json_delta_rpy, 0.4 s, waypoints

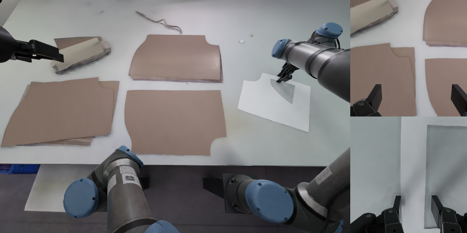R 612 -613 15, 0 0 -100, -94 35 0, 41. L 376 364 423, 49 -1 -87, 0 -100 0, 88. Camera 72 -9 746, 37 2 -93, 1 -100 -1

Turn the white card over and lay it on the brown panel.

{"right": {"position": {"x": 3.3, "y": -1.1, "z": -0.7}, "rotation": {"roll": 0.0, "pitch": -0.1, "yaw": 0.0}, "grip": 0.47}}
